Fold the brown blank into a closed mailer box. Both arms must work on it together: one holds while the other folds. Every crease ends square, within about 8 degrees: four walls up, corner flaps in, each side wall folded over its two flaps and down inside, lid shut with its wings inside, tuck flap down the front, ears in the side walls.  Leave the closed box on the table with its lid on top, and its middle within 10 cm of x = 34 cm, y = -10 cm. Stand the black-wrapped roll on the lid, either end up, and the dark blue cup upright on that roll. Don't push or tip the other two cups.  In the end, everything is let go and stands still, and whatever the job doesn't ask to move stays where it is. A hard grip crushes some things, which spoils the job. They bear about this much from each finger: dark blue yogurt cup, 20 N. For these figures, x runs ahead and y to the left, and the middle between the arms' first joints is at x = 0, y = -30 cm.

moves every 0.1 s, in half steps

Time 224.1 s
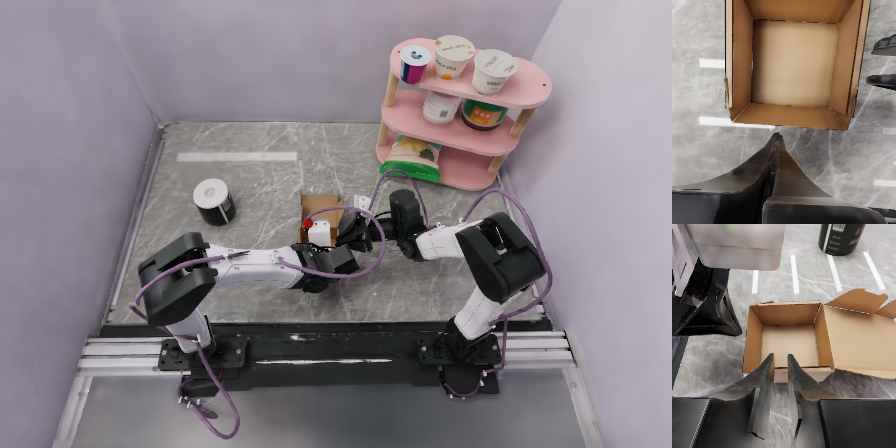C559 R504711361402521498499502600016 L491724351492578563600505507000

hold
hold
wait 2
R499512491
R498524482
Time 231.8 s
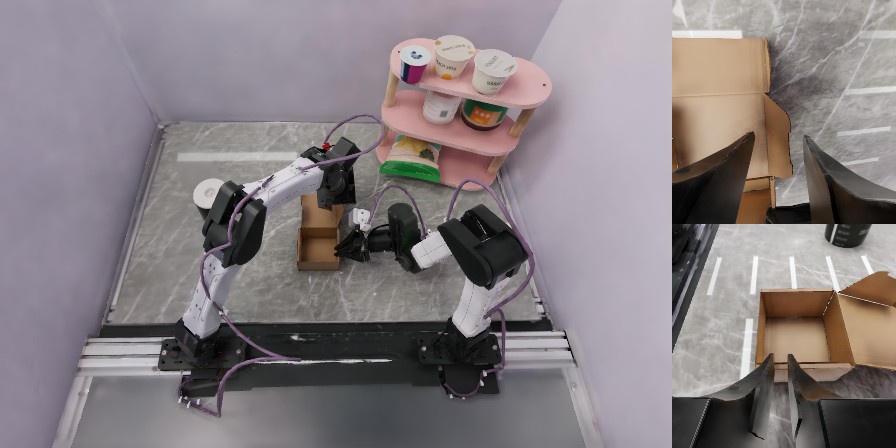C559 R504719358402520498498499600016 L509722398513592537599486500051

R502506499 L482504502
R502506499 L483492506
R502506499 L487480509506500494500
R502506499 L488474508506502494500
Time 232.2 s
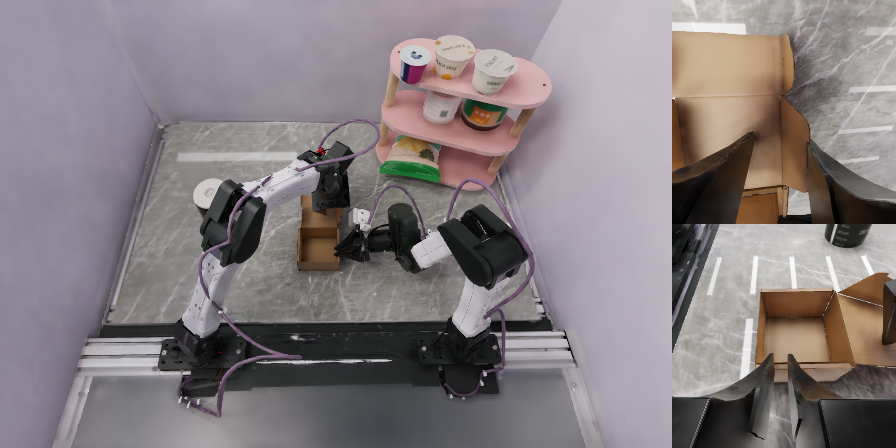C559 R504719358402520498498499600016 L505726398511593535599487502051

R502506499 L488468508507502493500
R501506497 L494466509507502493500
R502506499 L497468507507502493500
R502506499 L503470508506502494500
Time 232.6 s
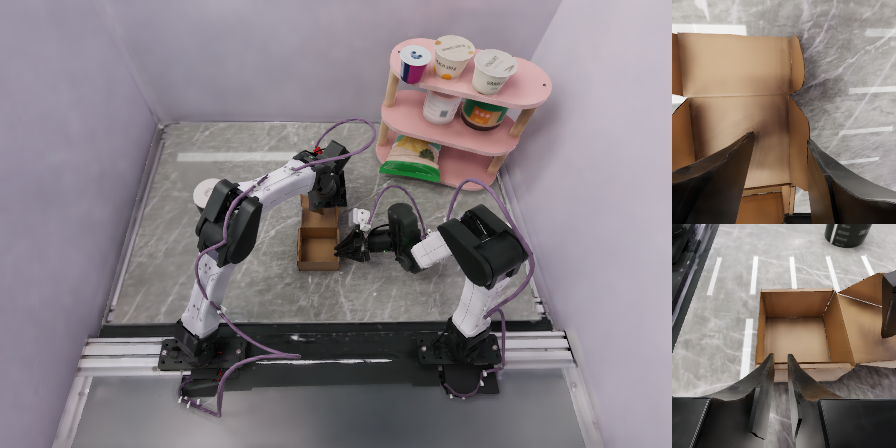C559 R504719358402520498498499600016 L503725398512593536599487502051

R502506499 L504472507506502494500
R501506497 L506472506506502494500
R501506497 L506472506506502494500
R502506499 L506474506506502494500
